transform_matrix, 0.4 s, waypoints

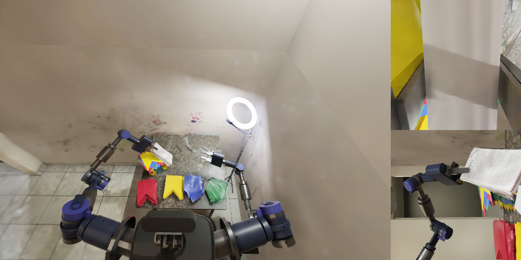R 554 -140 238, 34 94 -1, 0 -1 -100, 85. L 620 269 181, 1 -64 -77, 34 -72 60, 40. Camera -96 -66 1356, 63 -1 -78, 1 -100 2
right matrix: 0.939 0.001 0.343 0.554 -0.343 -0.014 0.939 -0.140 0.005 -1.000 -0.013 0.238; gripper: 0.085
left matrix: 0.940 0.341 0.008 0.620 0.267 -0.721 -0.639 0.269 -0.213 0.603 -0.769 0.181; gripper: 0.040

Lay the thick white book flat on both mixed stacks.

right matrix: 0.939 0.000 0.343 0.554 -0.343 -0.014 0.939 -0.140 0.005 -1.000 -0.013 0.238; gripper: 0.083
left matrix: 0.944 0.326 0.042 0.621 0.264 -0.676 -0.688 0.261 -0.196 0.661 -0.724 0.188; gripper: 0.000
